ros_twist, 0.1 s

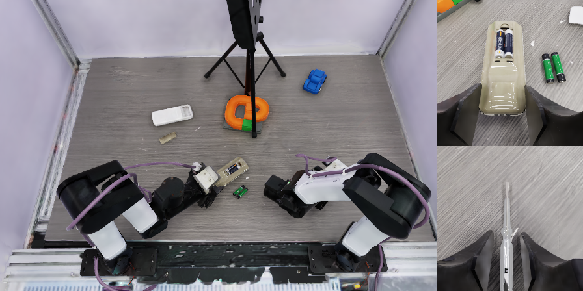R 205 -275 23, 60 -67 -44, -74 -67 1, 31. L 221 41 45, 61 -74 -26, -79 -60 -14, 49. Camera -177 12 958, 49 2 -87, -1 -100 -3

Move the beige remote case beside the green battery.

right_twist: {linear: {x: 0.000, y: 0.000, z: 0.000}, angular: {x: 0.00, y: 0.00, z: 0.00}}
right_gripper: {position: 0.032}
left_twist: {linear: {x: 0.000, y: 0.000, z: 0.000}, angular: {x: 0.00, y: 0.00, z: 0.00}}
left_gripper: {position: 0.030}
